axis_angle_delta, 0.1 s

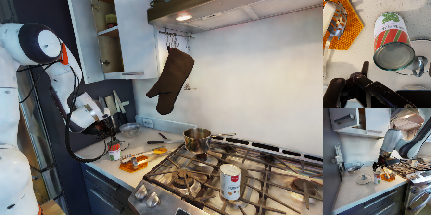R 496 293 149, 42 8 -91, -21 98 -1, 88. Camera -4 -560 562, 75 61 -25, 61 -78 -8

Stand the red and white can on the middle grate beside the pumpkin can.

position: 0.9 0.2 -2.3; rotation: 0.88 0.42 0.23 0.2
